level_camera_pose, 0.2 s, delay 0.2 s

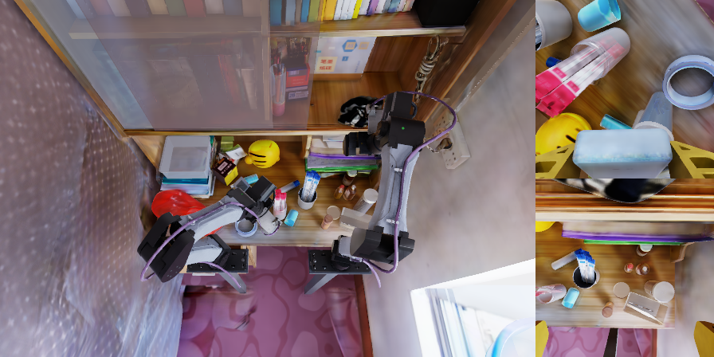R 282 688 462, 0 89 45, 100 0 0, 93. L -37 948 374, 18 93 31, -70 34 -63, 51. Camera 1166, -1 89 46, 100 1 0
R571672366500589545600500500093 L491737343518593531430534437051

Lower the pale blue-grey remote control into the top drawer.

R571672365 L483732344533589533460545420045
